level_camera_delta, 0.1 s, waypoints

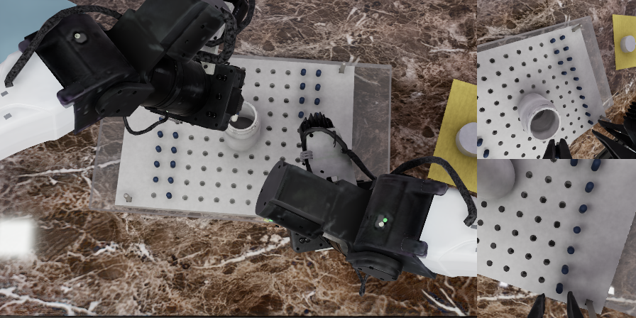R 83 806 170, -16 93 34, 98 10 18, 19. L -14 722 271, 50 85 14, 82 -42 -39, 5. Camera 875, -1 96 27, 100 1 0

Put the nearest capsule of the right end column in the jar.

R500500500500500501499 L506504510498497495497
